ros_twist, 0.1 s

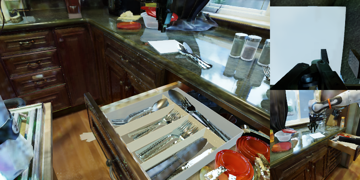R 651 359 65, -3 -1 -100, 10 99 -1, 35. Camera 211 -394 278, 31 78 -55, 93 -37 0

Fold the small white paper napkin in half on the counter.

twist: {linear: {x: 0.013, y: 0.019, z: -0.059}, angular: {x: 0.00, y: 0.00, z: 0.00}}
gripper: {position: 0.034}
